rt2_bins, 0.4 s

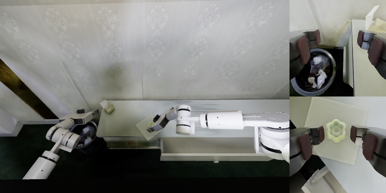R 550 -41 20, 28 32 -91, 76 -65 0, 76. L 653 438 82, 72 2 -69, 2 -100 -1, 102. Base. Camera 62 -3 983, 63 1 -78, -1 -100 -2

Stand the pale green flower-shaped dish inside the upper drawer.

0 127 131 128 128 128 128 104 128 128 128 128 128 128 0 128 128 128
